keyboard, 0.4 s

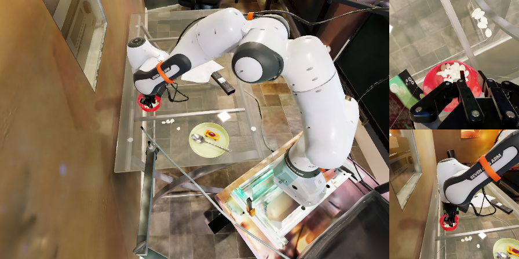R -210 830 662, -1 100 -2, -35 -2 -94, 27. Camera 898, 0 85 53, 100 0 0

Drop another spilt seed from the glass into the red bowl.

> d21 f17 s33 q8 x1
